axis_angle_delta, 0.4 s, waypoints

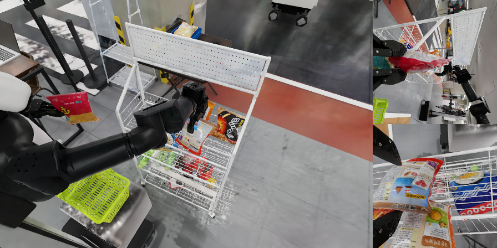R 591 -396 151, 9 -1 -100, 100 -4 9, 96. L 303 191 272, 53 -83 -18, -84 -53 -3, 16. Camera -28 -662 1043, 54 29 -79, 47 -88 0

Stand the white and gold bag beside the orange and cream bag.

right position: -2.9 0.0 1.7; rotation: 0.29 0.84 0.46 1.0; gripper: 9.5
left position: 0.0 0.0 0.0; rotation: -0.17 0.63 0.76 0.1; gripper: 0.0
